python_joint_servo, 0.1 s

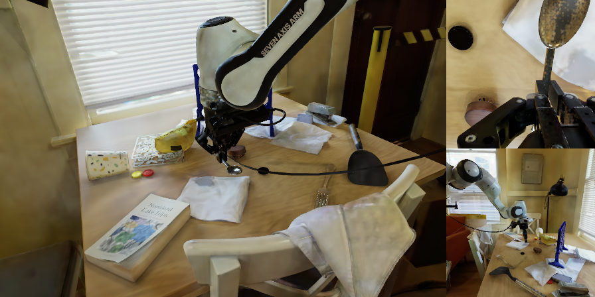R joints 40 44 -18 -94 6 142 41, 660 275 63, 15 -9 -99, 30 95 -4, 12. Camera 161 717 451, 65 -59 -48, -70 -71 -7
arm.servo_j([0.698, 0.774, -0.313, -1.633, 0.099, 2.474, 0.721])
arm.gripper.move(0.012)

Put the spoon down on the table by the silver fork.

arm.servo_j([0.780, 0.613, -0.380, -1.888, 0.101, 2.575, 0.868])
arm.gripper.move(0.000)
